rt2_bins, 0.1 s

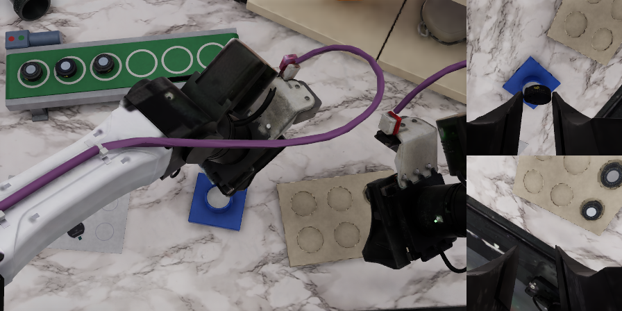R 190 -173 119, 18 47 -87, 47 -81 -35, 43. L 284 8 104, 19 -42 -89, -81 -58 11, 30. Camera 23 18 853, 35 0 -94, 3 -100 1

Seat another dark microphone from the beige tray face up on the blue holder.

0 126 126 127 117 124 131 125 129 128 126 137 133 131 255
